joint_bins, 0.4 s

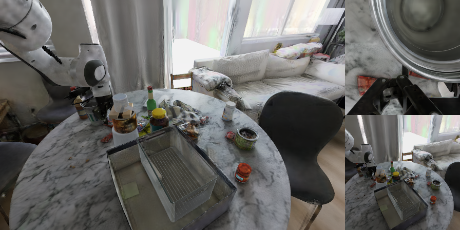R joints -20 42 34 -104 -32 138 108, 628 139 43, 0 3 -100, 97 23 1, 48. Camera 298 -462 504, 67 46 -58, 57 -82 1

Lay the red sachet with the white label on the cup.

129 127 127 128 128 128 129 148
